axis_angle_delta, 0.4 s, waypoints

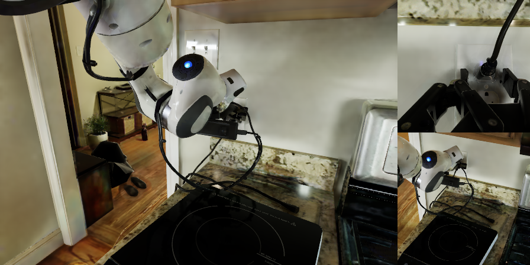R 788 -257 182, 84 -8 -53, 8 100 -1, 45. Camera 60 -442 386, 87 37 -32, 39 -92 1

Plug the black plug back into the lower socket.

position: -3.4 0.3 0.0; rotation: -0.10 0.99 -0.10 0.7; gripper: 6.0
